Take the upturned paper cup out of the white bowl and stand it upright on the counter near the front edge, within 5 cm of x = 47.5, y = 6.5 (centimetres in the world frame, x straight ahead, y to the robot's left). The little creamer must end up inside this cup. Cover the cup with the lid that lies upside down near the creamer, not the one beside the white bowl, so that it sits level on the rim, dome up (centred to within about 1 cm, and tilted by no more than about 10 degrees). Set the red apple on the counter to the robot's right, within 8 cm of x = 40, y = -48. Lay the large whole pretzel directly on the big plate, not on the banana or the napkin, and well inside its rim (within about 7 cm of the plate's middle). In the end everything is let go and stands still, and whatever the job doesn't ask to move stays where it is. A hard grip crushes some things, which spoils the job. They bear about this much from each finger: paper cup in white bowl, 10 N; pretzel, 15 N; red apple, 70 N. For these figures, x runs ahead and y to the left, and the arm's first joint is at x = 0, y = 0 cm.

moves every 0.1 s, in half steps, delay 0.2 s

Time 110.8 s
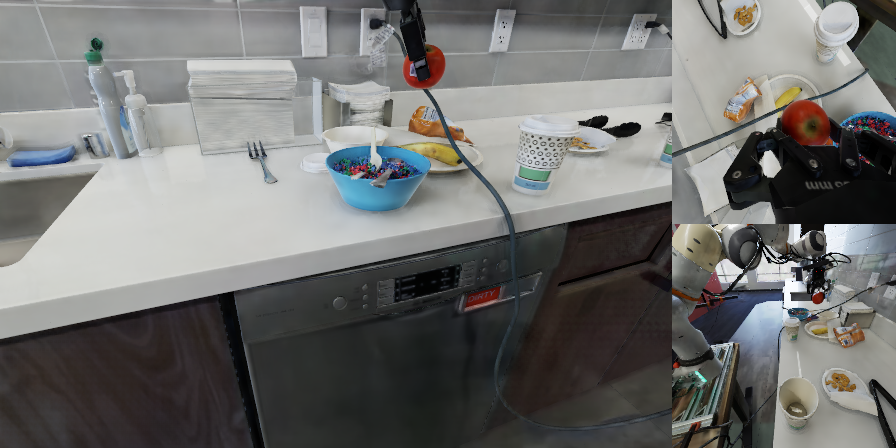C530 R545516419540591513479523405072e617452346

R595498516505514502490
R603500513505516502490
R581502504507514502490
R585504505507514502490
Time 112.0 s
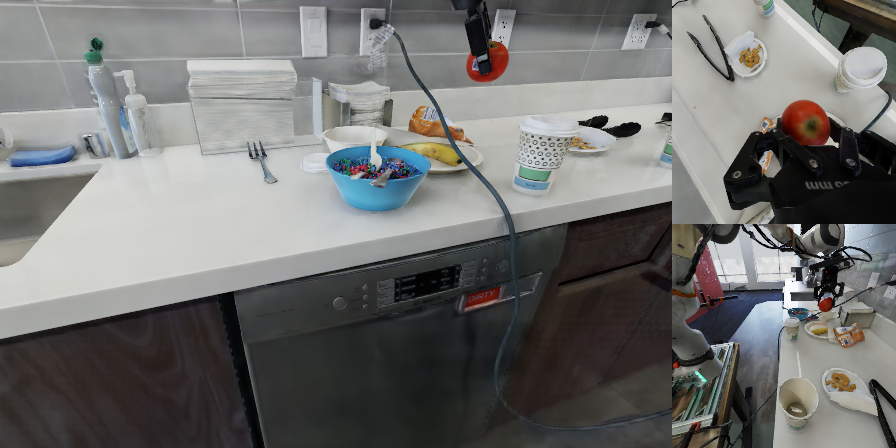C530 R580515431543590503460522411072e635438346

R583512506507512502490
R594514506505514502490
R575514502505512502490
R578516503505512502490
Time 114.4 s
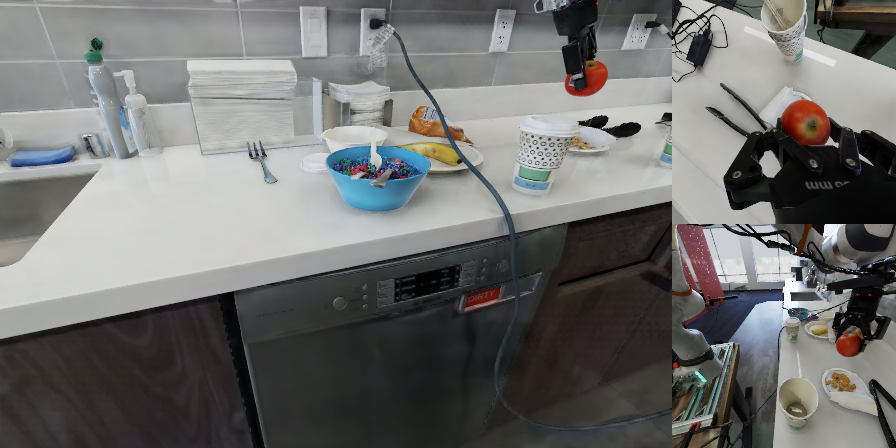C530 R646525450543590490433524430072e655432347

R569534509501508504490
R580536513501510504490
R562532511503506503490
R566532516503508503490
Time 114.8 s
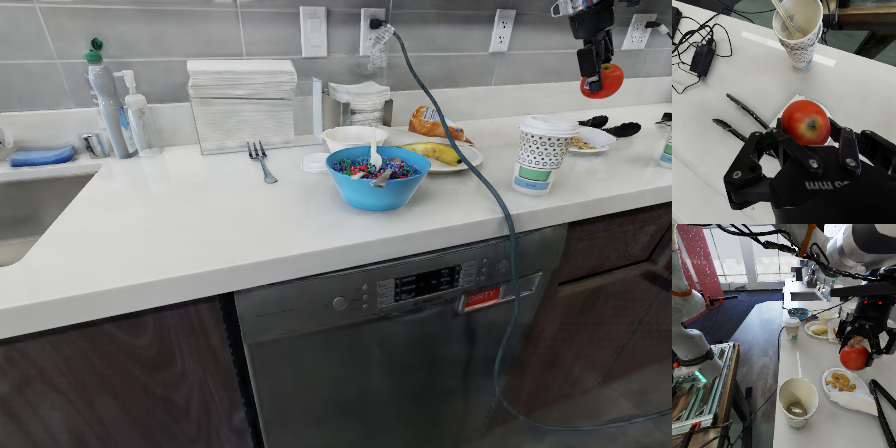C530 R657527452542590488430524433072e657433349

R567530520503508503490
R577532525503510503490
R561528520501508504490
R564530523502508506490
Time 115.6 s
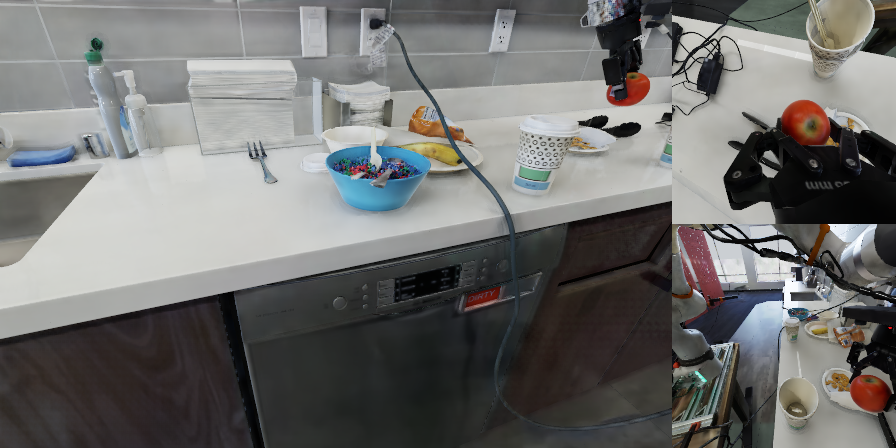C530 R678532457541590484423525441072e663437354

R569536515504506505490
R579540511504506505490
R588544502502506506490
R590548495501504504490
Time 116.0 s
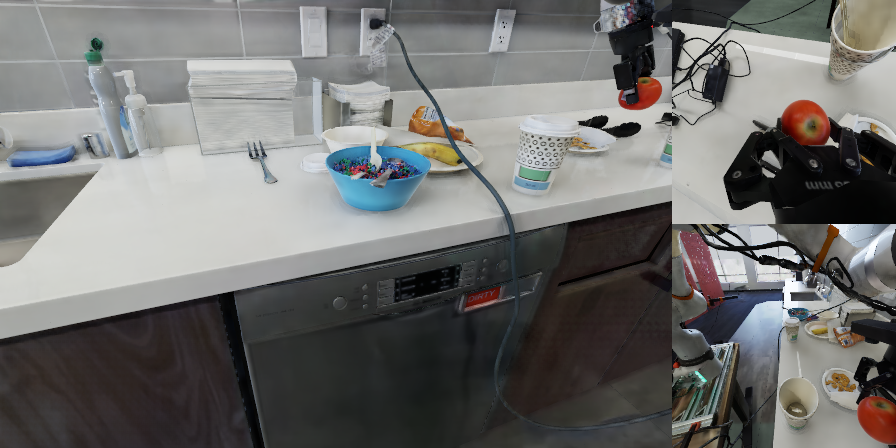C530 R689535459541590483421525444072e666439356

R589550488
R585554481
R584554473
R584556467
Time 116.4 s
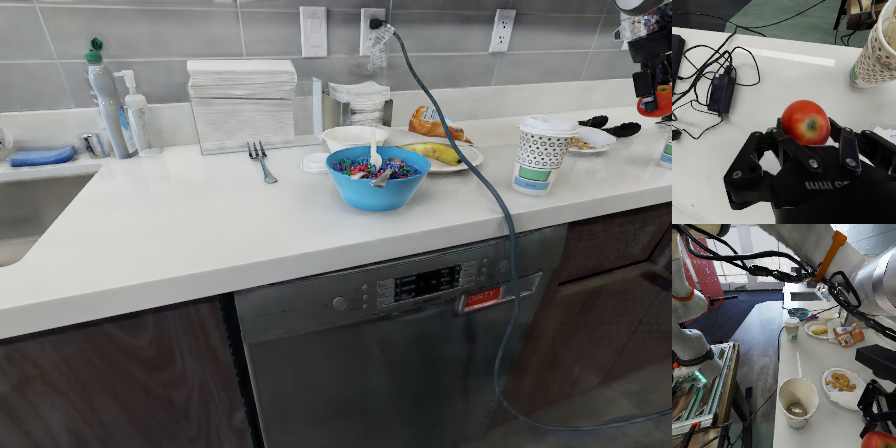C530 R703540459540590481420524446072e670441358

R559544470
R551542471
R545540473
R543540473
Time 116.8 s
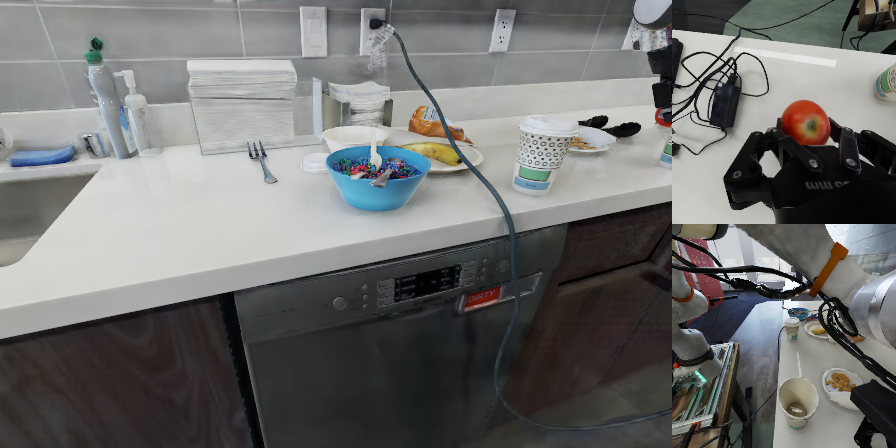C530 R714545456539590481419524446072e673442358

R538536475
R530538478
R523538481
R519538482
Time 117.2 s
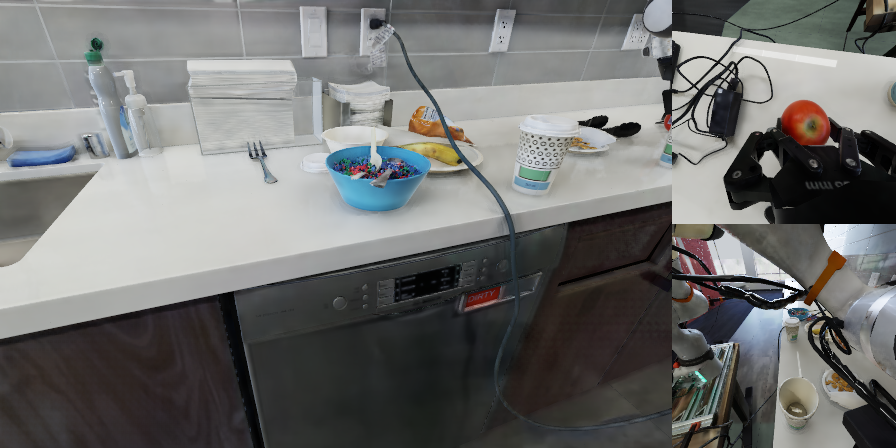C530 R719549454538590481419523446072e675442358

R515534482
R511532483
R510532486
R508532486
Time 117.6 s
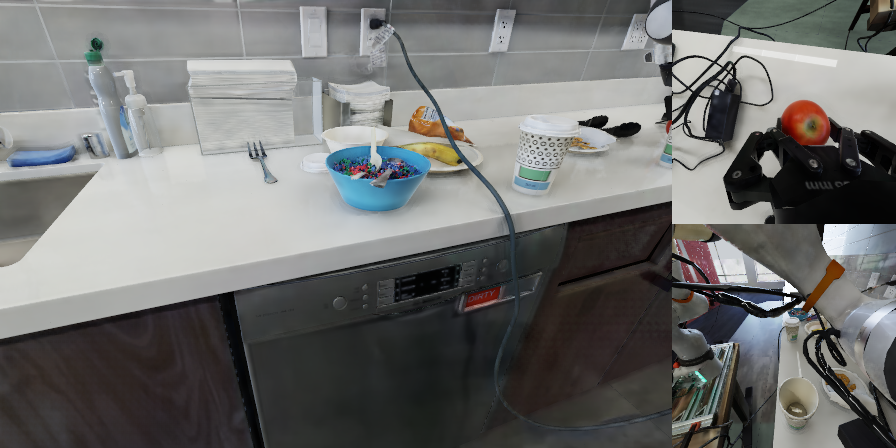C530 R720552454538590481419523446072e676443359

R510532486
R510530486
R510524486
R507520485
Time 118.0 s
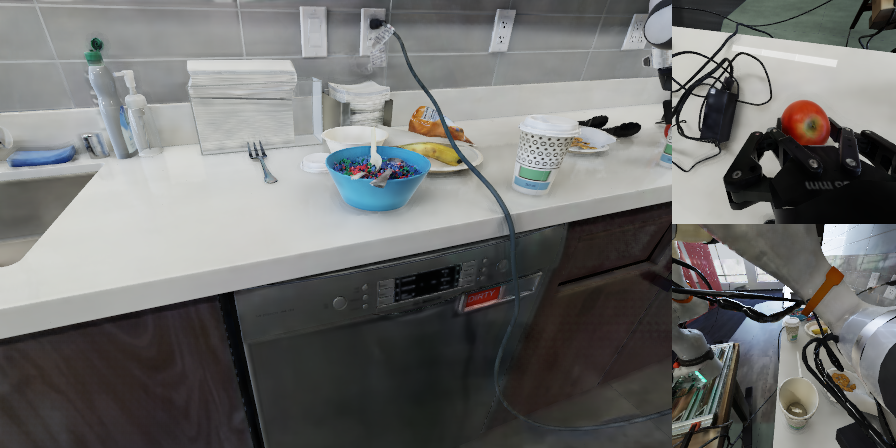C530 R720554454538590481419523446072e676444360

R507516485
R507516485
R507516485
R507514485
R505514483
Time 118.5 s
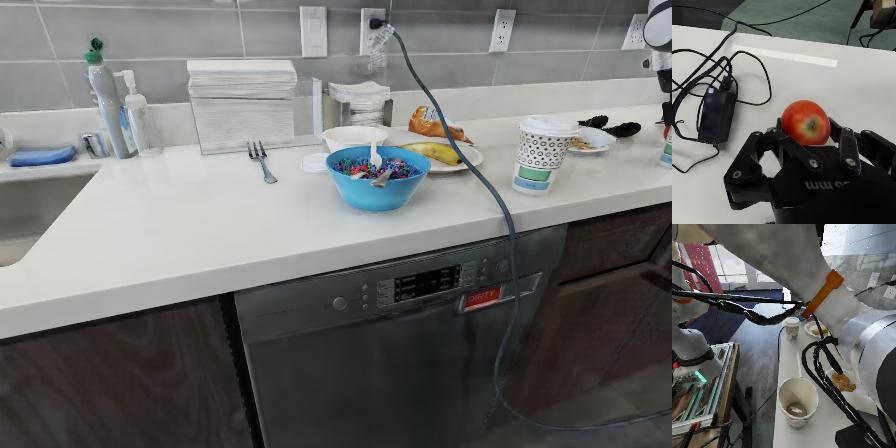C530 R721555454538590481419523446072e676444360

R500508483
R495502487
R495502487
R495502491
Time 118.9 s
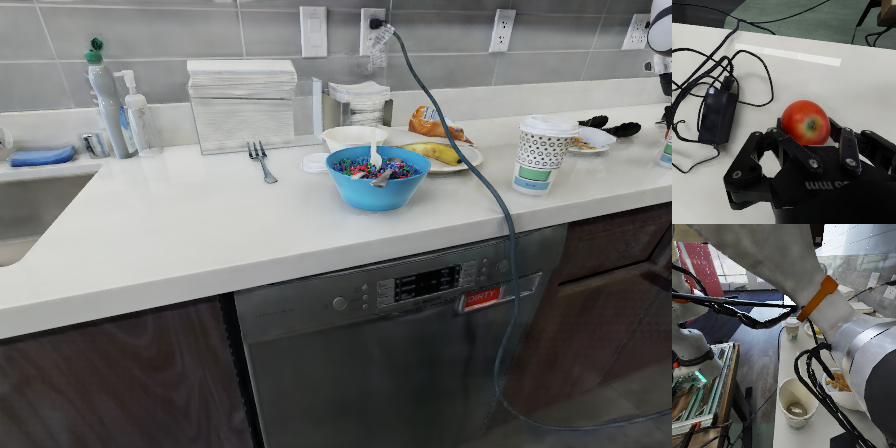C530 R722556453539590483420524445072e677444359

R496502495
hold
hold
hold
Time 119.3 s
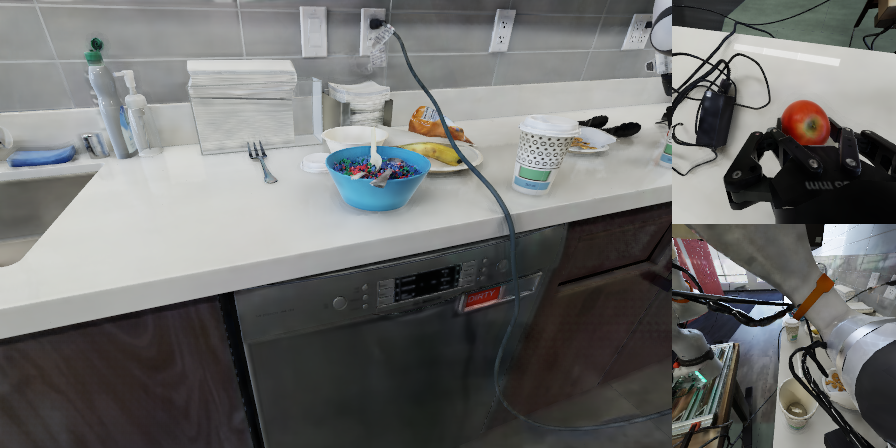C530 R721557452539590483420524445072e677443358

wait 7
R499502503500500500517
R499502503500500500517
R499502503500500500517
R501502502500500500509
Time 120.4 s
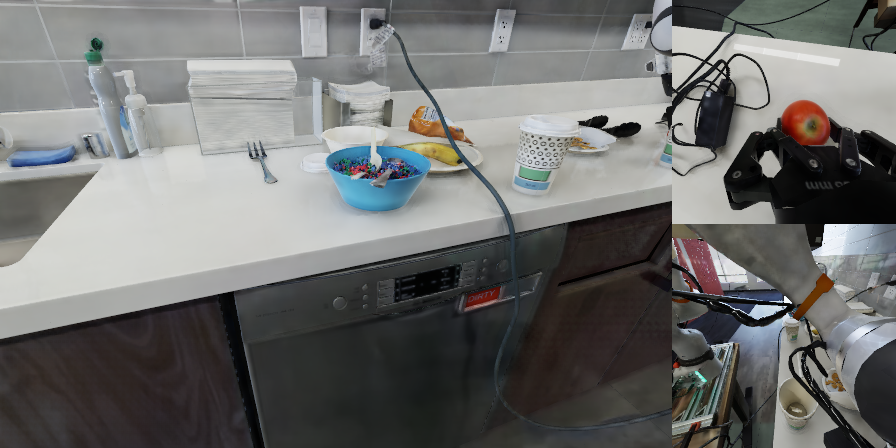C530 R721557452539590483420524445079e677443358

hold
hold
hold
hold
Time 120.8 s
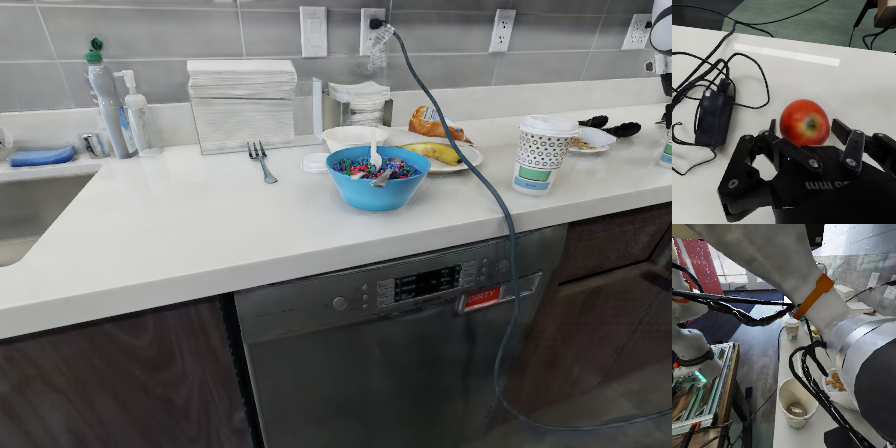C530 R721557452539591483420524445089e677442358

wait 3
R500492504
R496486506
R488464509
R480442509
R469414509
R459390504496498501500
R446390499496490506500
R438402493493482511500
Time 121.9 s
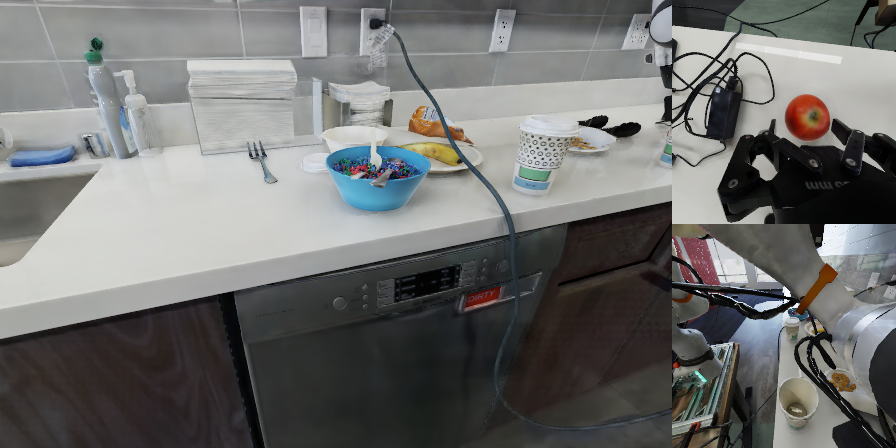C530 R720549455540590485420526446089e676441357

R431434485493470515500
R428460478490462519500
R423484471491454521500
R422494467491450522500
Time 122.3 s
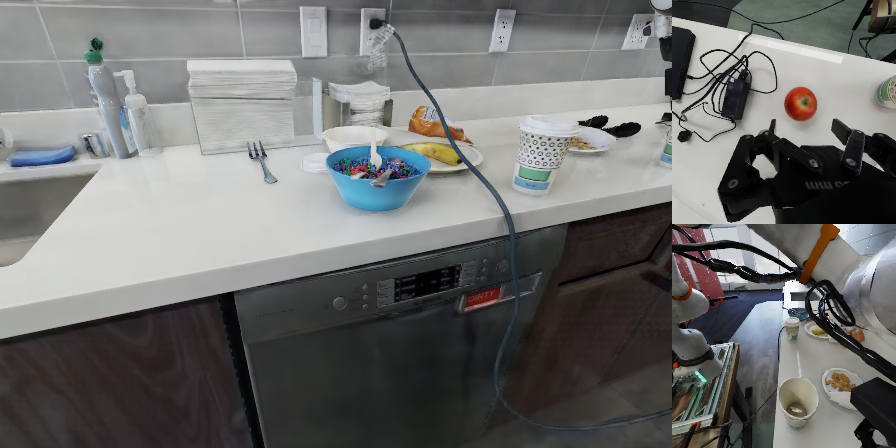C530 R711537458537592489426522437089e674436353

R422498469494448524500
R424496468494448524500
R425494470494448524500
R425494470496448523500
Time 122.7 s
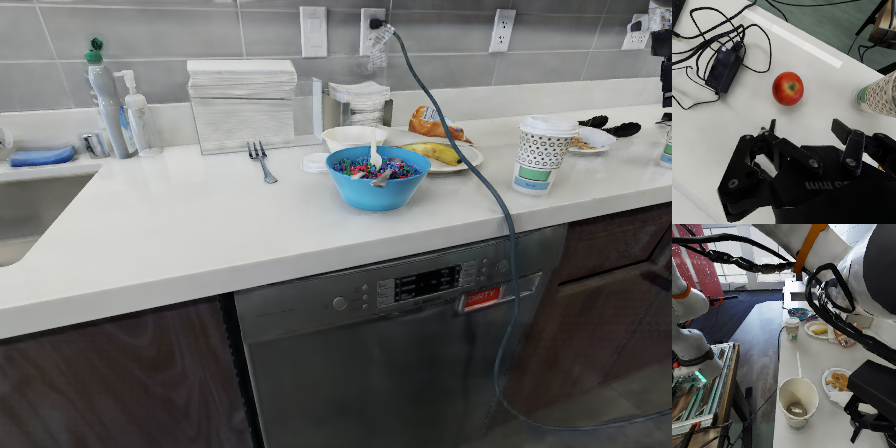C530 R702537457531595493439514422089e673433349

R423494471496448523500
R423496471496448523500
R415498472496448523488
R407502474498450522488
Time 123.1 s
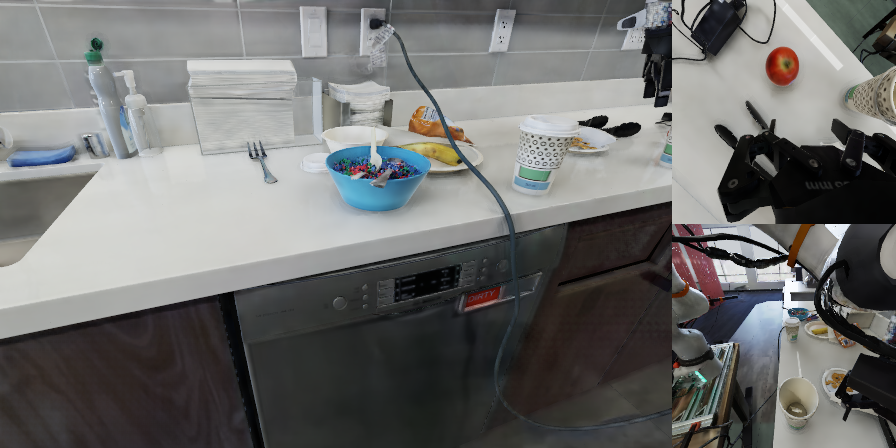C530 R690538455522598497462506408089e672430346

R428502478499464515491
R426506478499470513500
R420508479499470513500
R412510481499470513500
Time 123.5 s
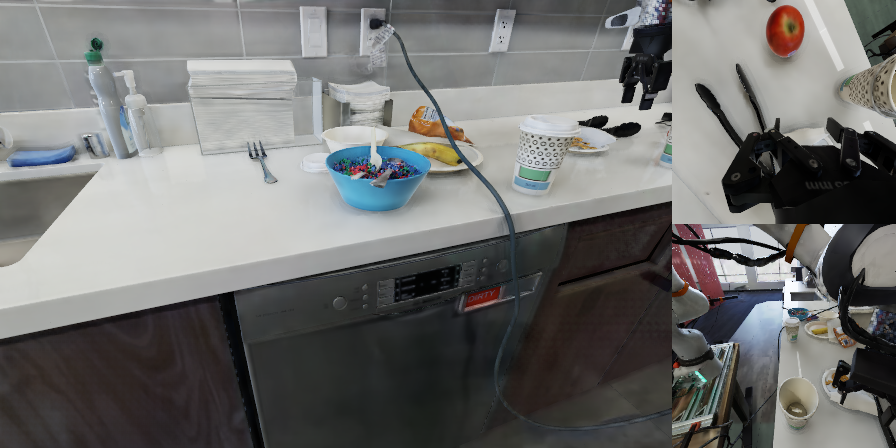C530 R679539454514599499480502402076e671429344

R406512481499470513500
R402514483499470513500
R403516485499472513500
R425514487500478511500
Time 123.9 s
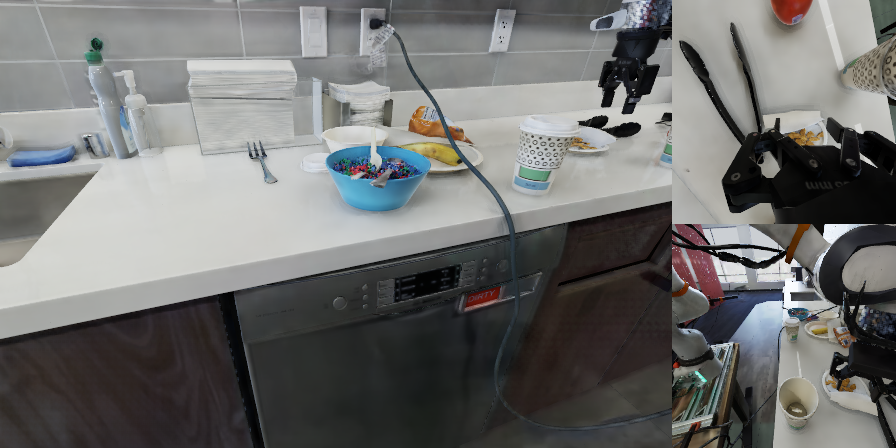C530 R668541453510600500492501400076e670429344

R434514488499480509500
R441514490499482509500
R443514491499482509500
R449512493499484509500
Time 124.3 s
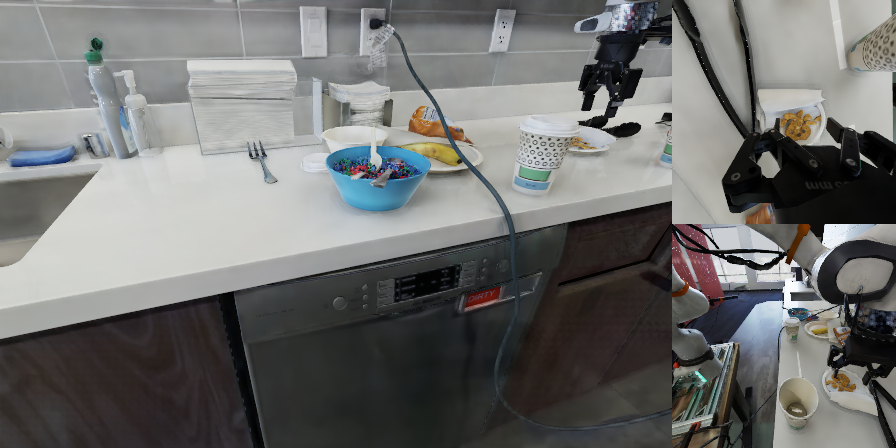C530 R656543452506600500502500400076e668429344

R455512493499486509500
R461510493498488507500
R466508494500490506500
R466506495500490506500
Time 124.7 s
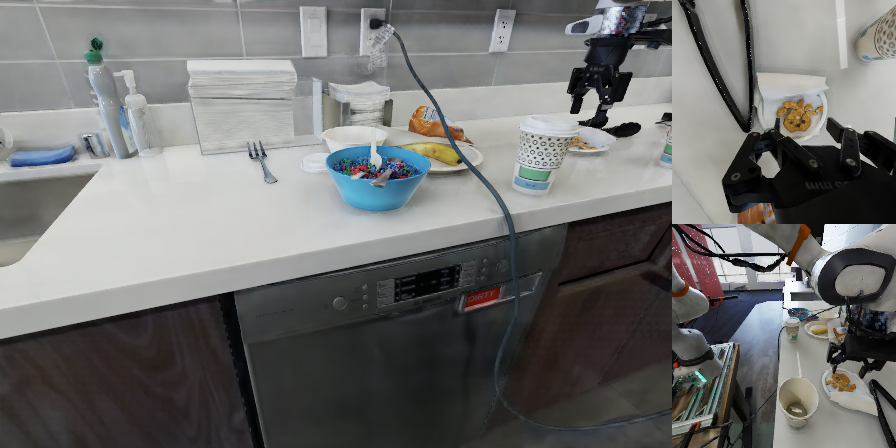C530 R651545452503600500507500400076e668430345

R466506495500490506500
R468506495498490507500
R470506494498490507500
R475504494500492504500
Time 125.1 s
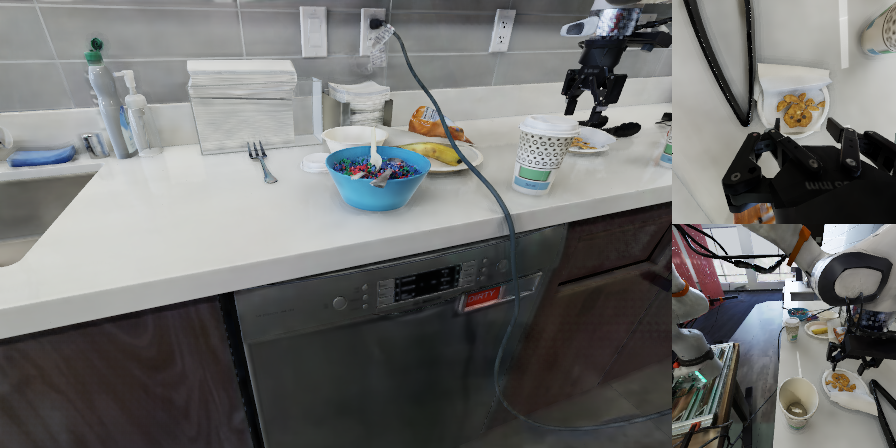C530 R648546452502600500510500400076e667430345

R480502497500494504500
R482500498500494504500
R484500497500494504500
R486500497500494504500
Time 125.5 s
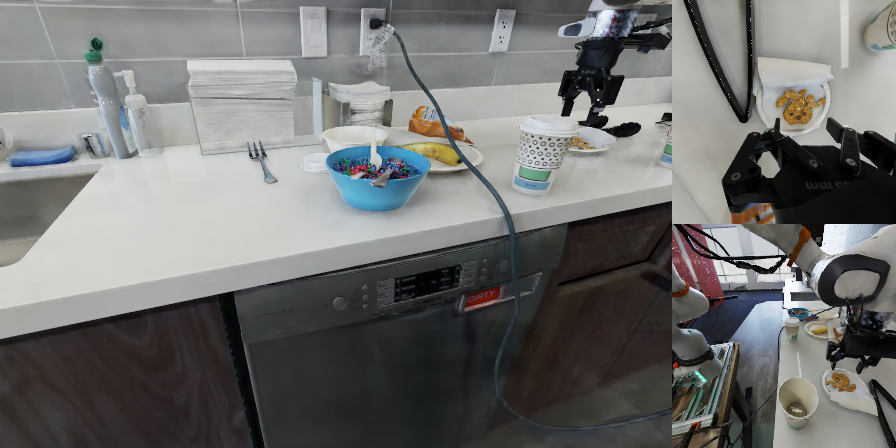C530 R646546452502600500511500401076e667430346

R486500497500494504500
R489500498
R493500498
hold
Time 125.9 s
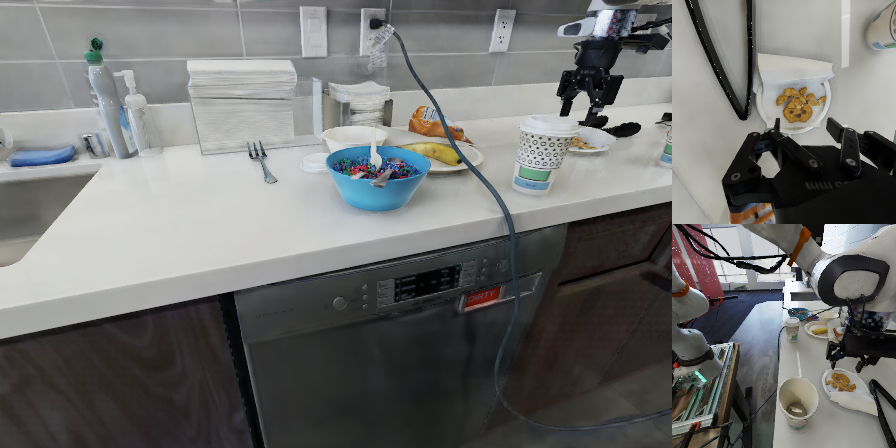C530 R645546451500600500513500401076e667430346

hold
hold
hold
R502508499
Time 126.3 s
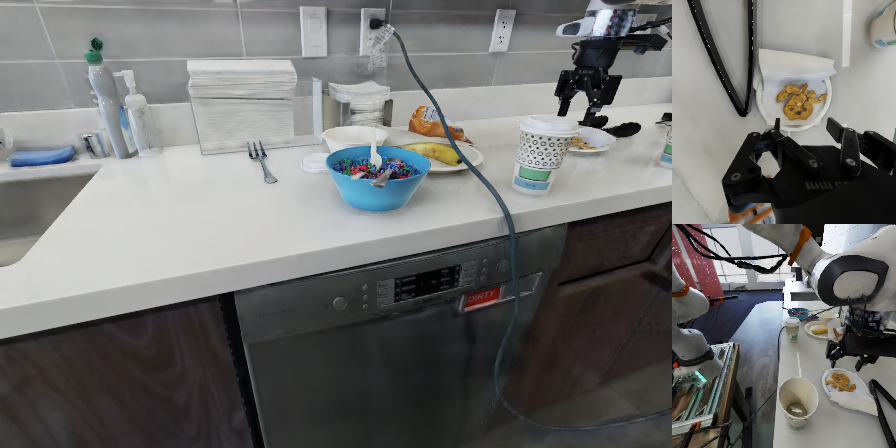C530 R644546451500600500514500401076e667430346

R502518499
R500536500
R502548499
R502544499499502498500
R503542501
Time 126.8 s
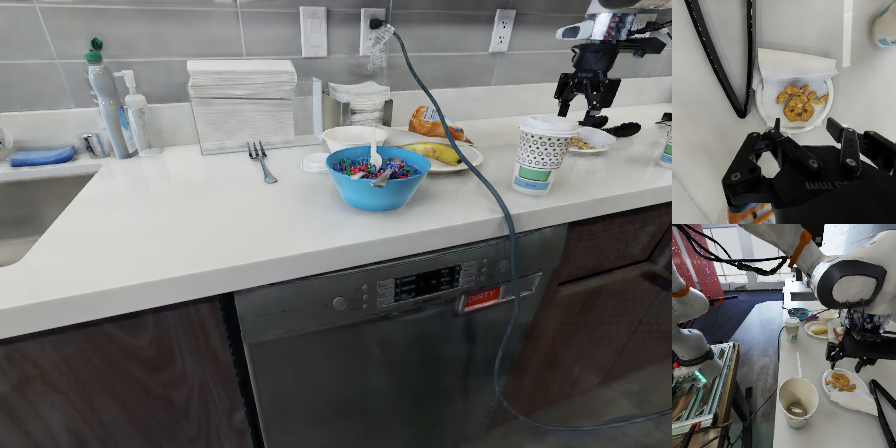C530 R644549451499600500514500401076e667431347

R503534503
R503528503
R505524502
R505518502
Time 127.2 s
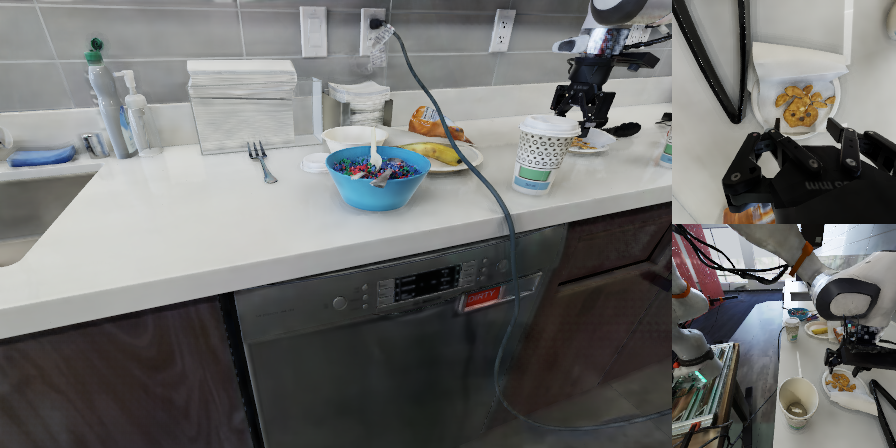C530 R644555451498600499514499401076e667433349

R507518502
R507518502
R507518502502502495500
R507516502502502495500
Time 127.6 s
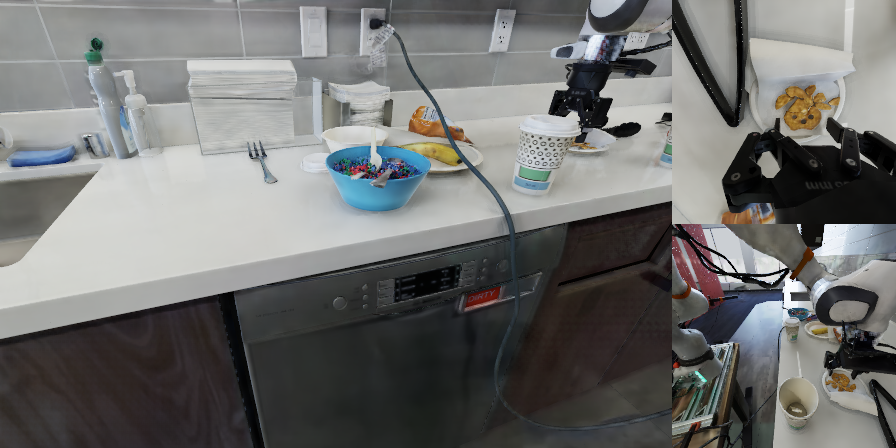C530 R644558451498600499514499401076e667434351

R507514502502502495500
R507508502502502493500
R506504500502502493500
R506502500502502493500
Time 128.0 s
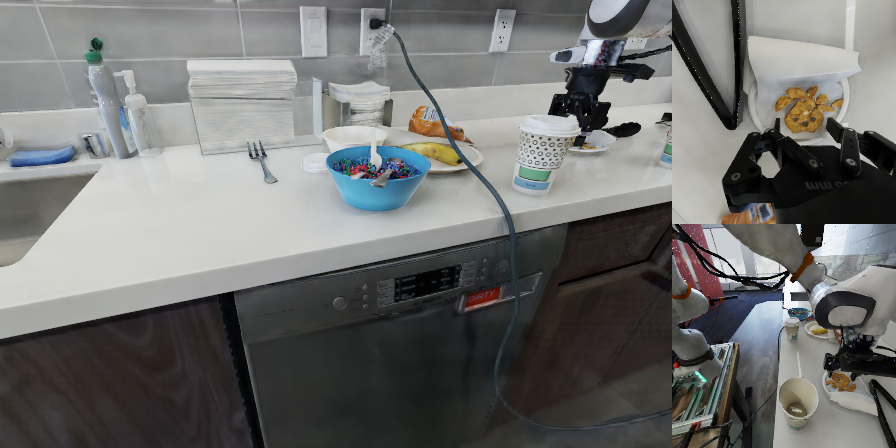C530 R644560452497600499513500401076e667435351

R506502500502502493500
R507502502502502493500
R506502500
hold
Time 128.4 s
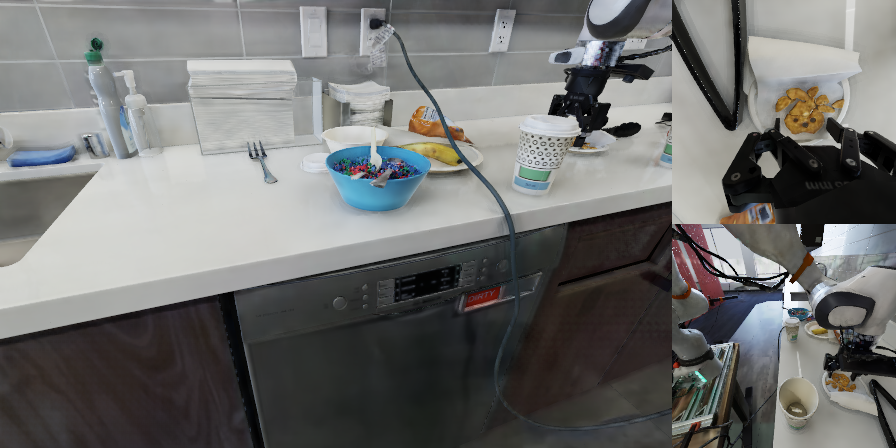C530 R644560452499600499514500401076e667435351

hold
hold
hold
hold
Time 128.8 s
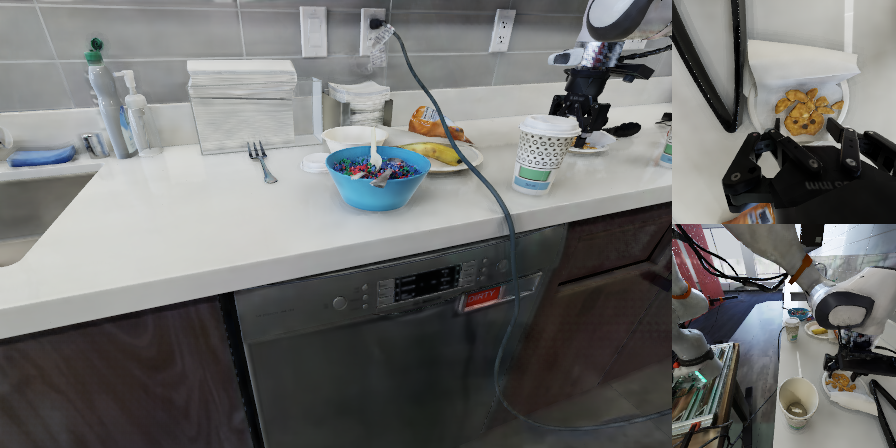C530 R645560452501600500513500401076e667435351

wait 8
R500500500499500503486
R500500500499500503486
R500500500499500503489
hold
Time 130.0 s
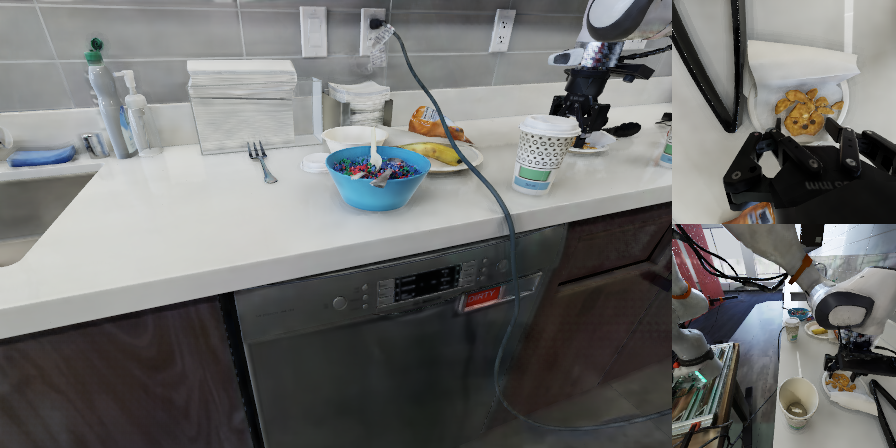C530 R645560452501600500513500401069e667435351

hold
hold
hold
hold
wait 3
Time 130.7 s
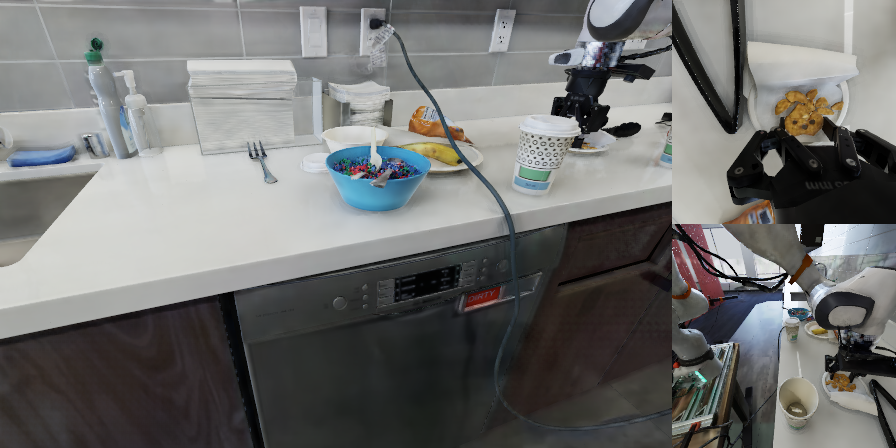C530 R645560452500600500512500401063e667435351

hold
hold
hold
hold
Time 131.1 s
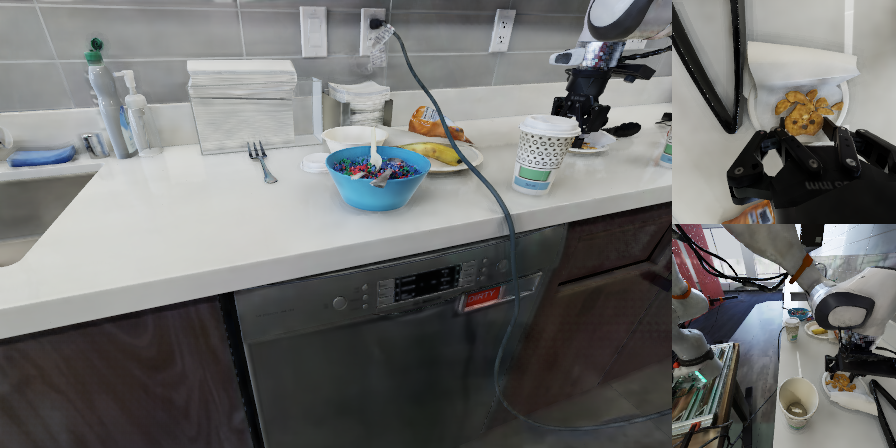C530 R645560452500600500513500401063e667435351

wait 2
R497492499
R498486501
R500462500
R500438500
R504426499
R505424496
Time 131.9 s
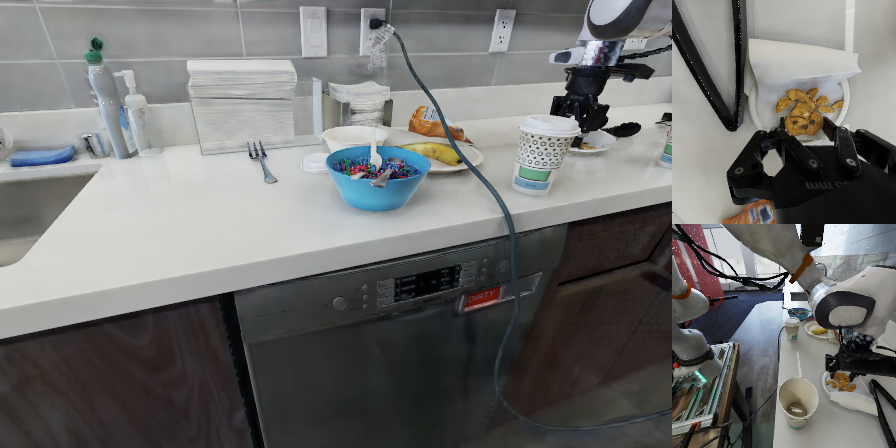C530 R644559452499600500513500401063e667434351

R505442492
R505464490
R505480490
R505488490
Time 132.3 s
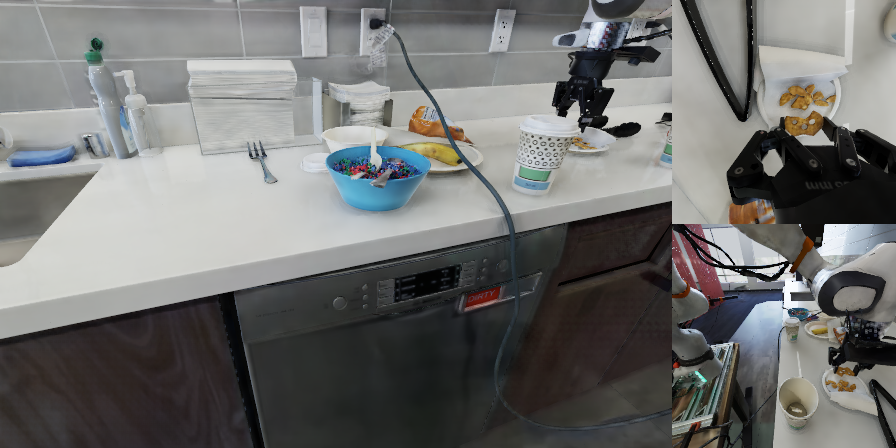C530 R644551453499600500513500401063e667432348

R507488489
R505488492
R505488492
R504488494
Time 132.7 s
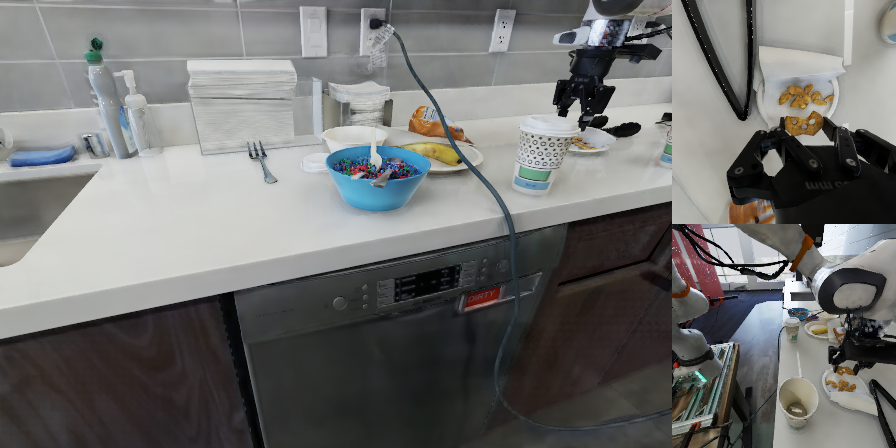C530 R644550452499600500513500401063e667432348

R503492497
R503496497
hold
R501504497
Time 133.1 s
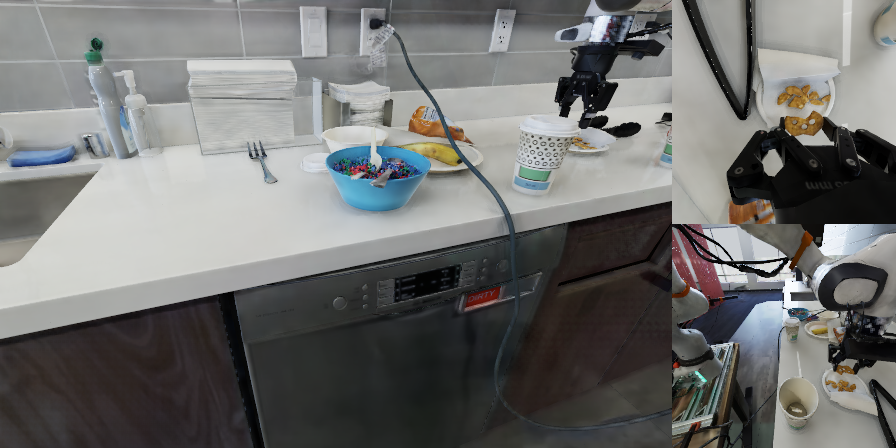C530 R644548452499600499513500401063e667431347

R501504497
R501504497
hold
hold
hold
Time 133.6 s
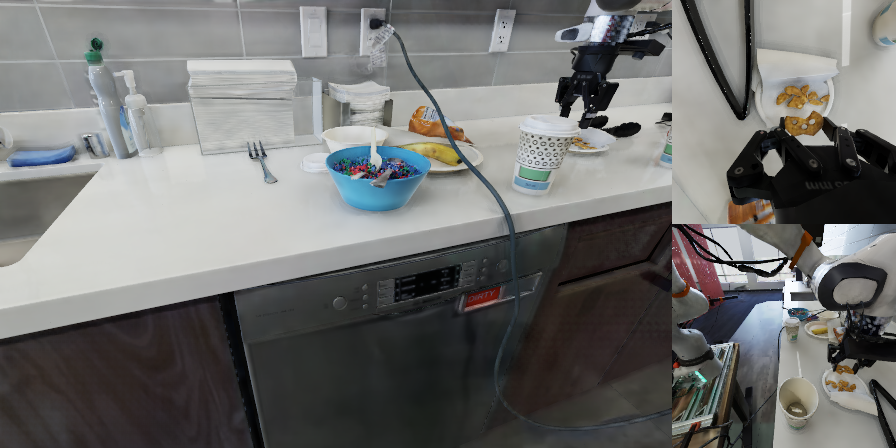C530 R644549451499600499513499401063e667431347

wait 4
R487492499
R476486494
R447468483
R419452472
R394434460
R379424451
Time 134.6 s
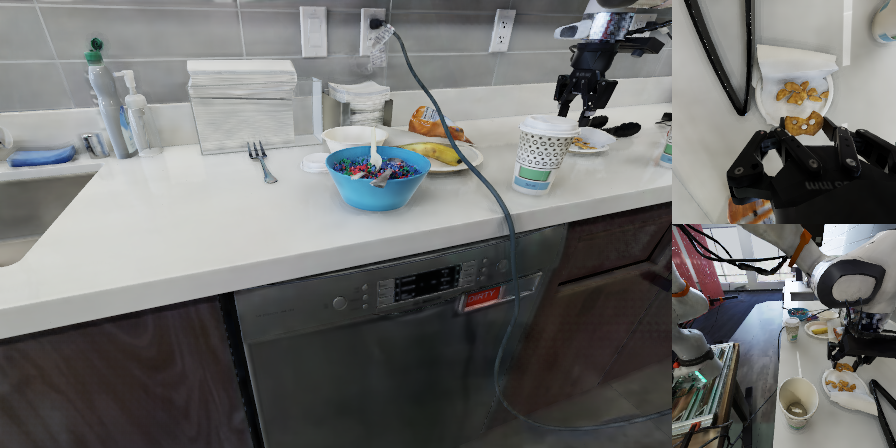C530 R640546451499600500514500401063e665430345

R376418448
R378418447499504496500
R393432452498506494500
R406446458498508494500
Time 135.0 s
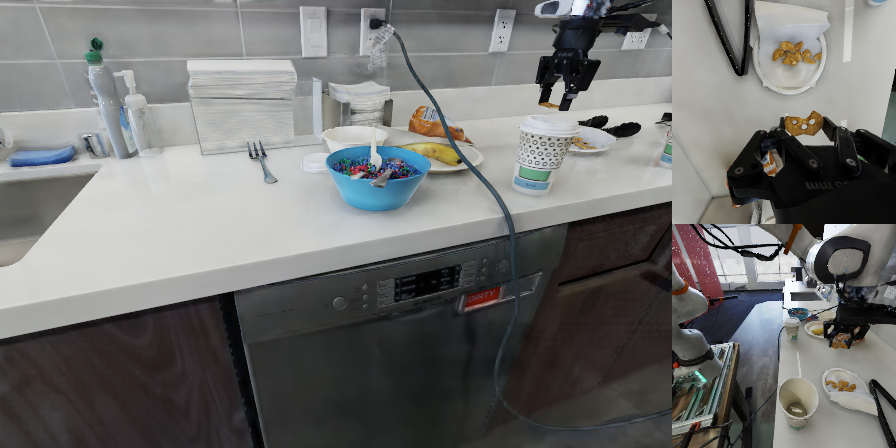C530 R623536445498600501515501401063e661427340

R415456465498508494500
R417468471500508494500
R415476472501510491500
R413482472502510489500
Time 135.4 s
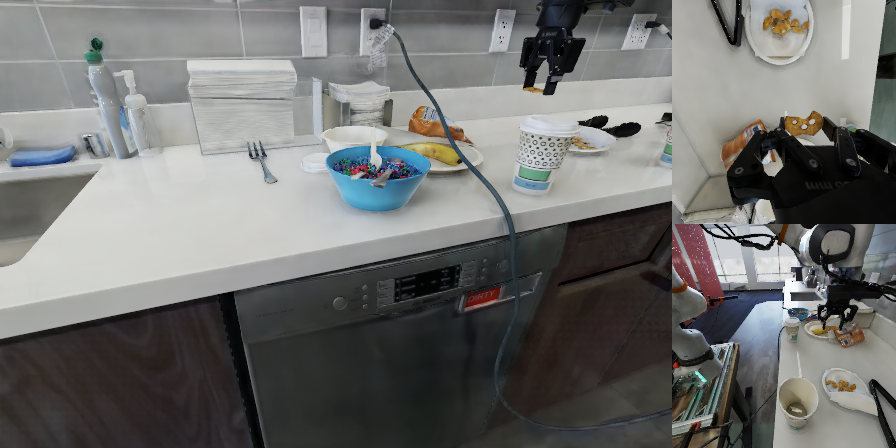C530 R607527437500600501514501401063e656424334

R441488484502508489500
R441492485503508486500
R438496487505510485500
R423496482506512483500
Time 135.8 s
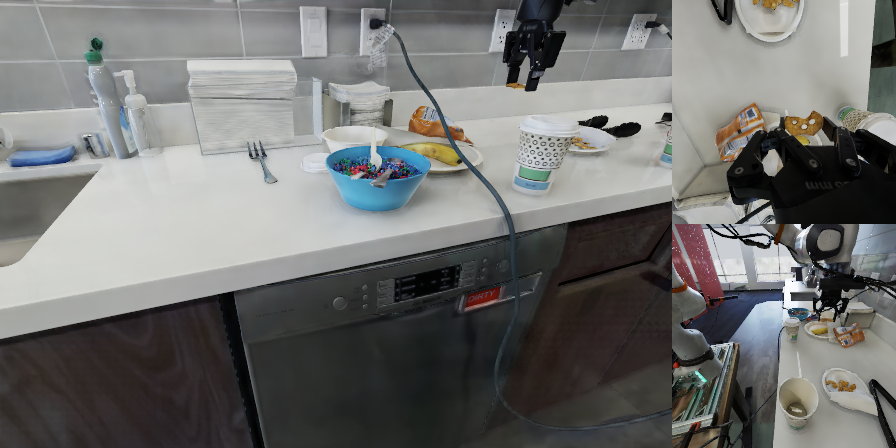C530 R595525432502600502512502401063e653424333

R436498489505510485500
R430502490505510485500
R426504491505510485500
R417504488505512485500
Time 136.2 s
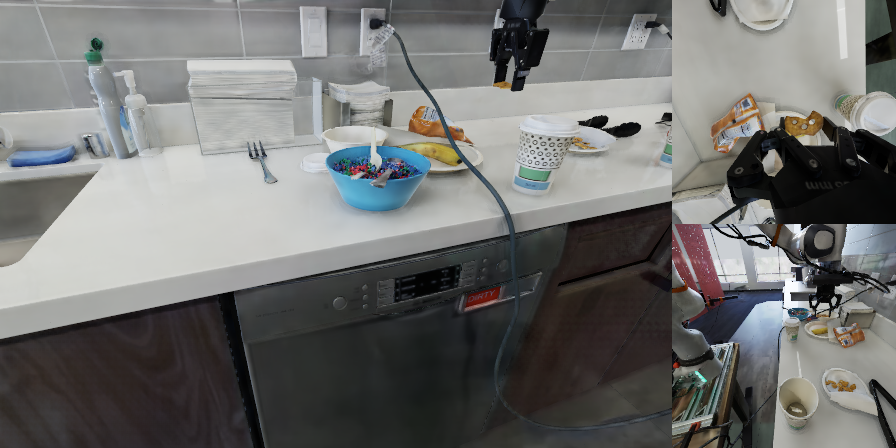C530 R586524427507600504509504400063e650424332

R432504495504510488500
R428504495506510487500
R425504494505510485500
R413502489507512485500
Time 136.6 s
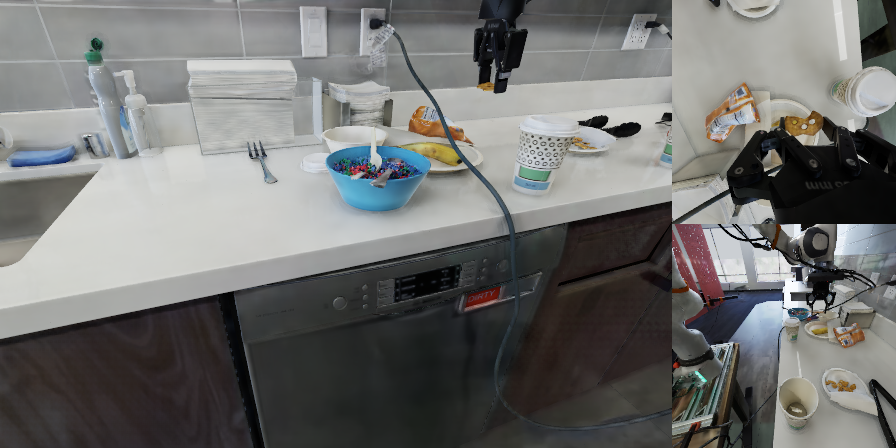C530 R575524422513599506506506400063e646426334

R428504497506510487500
R426504495506510487500
R423504494507512485500
R412504492509514484500
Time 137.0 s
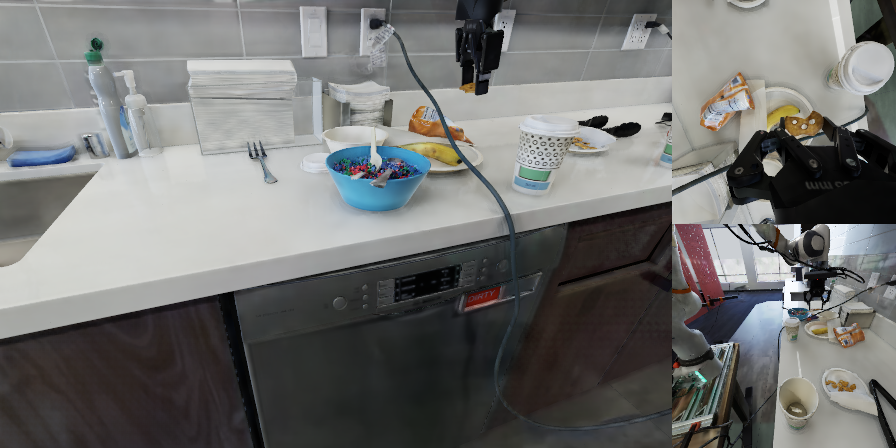C530 R565524417518598508504507400063e640429336

R427504497508512486500
R423510499508512486500
R422512501508512486500
R420514502508512486500
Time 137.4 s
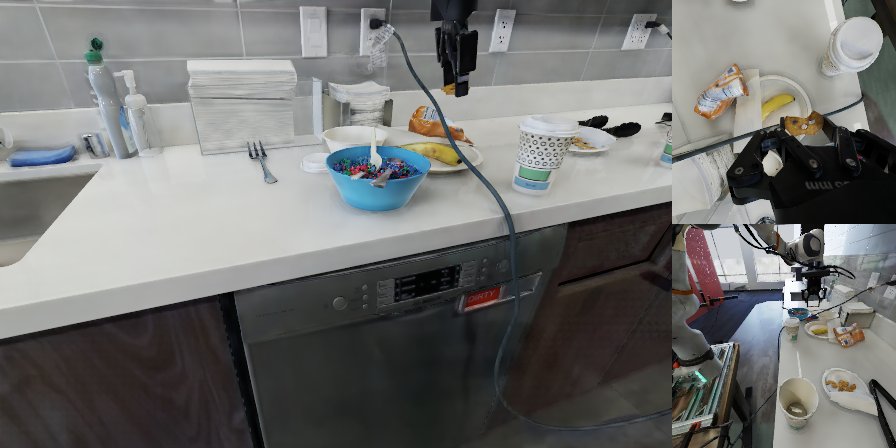C530 R554524412523597510502509400063e634433339

R422536514508512486500
R429556528510514486500
R454578549508512488500
R474592563507510491500
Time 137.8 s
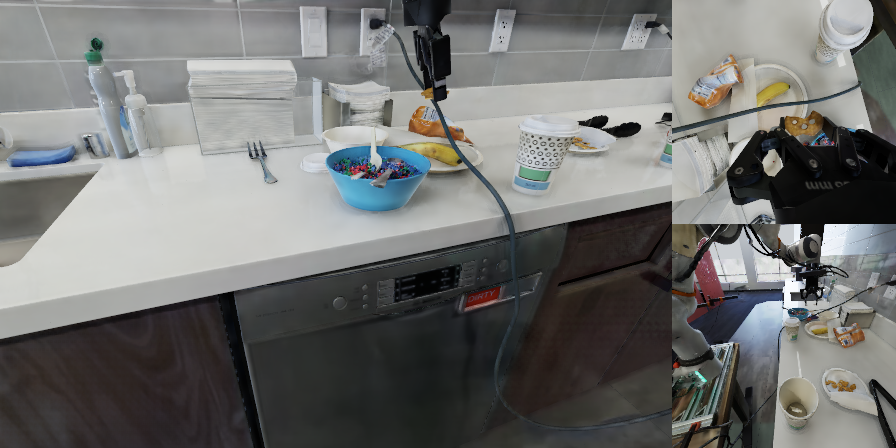C530 R545525409527596511501511401063e627439341

R491596569506510493500
R500594568505508496500
R498588563508508499500
R495580555509506501500
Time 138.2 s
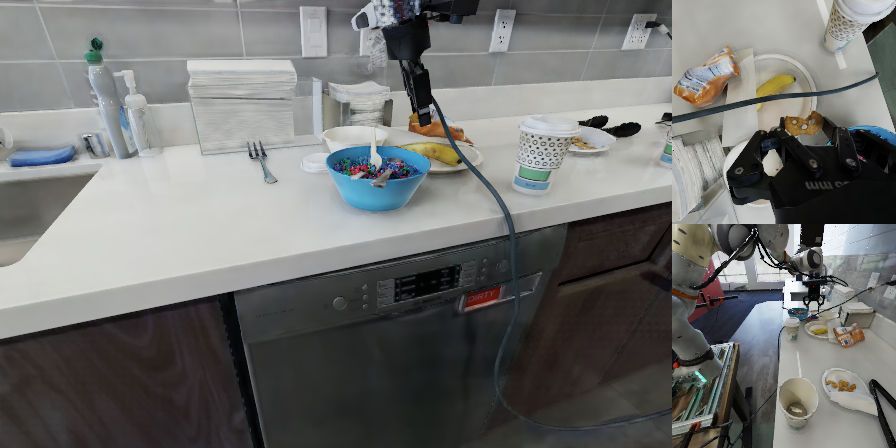C530 R543538414532594510499511401063e621448346

R494564547509504501500
R496554540509504501500
R496544536506504500500
R497540533506504500500
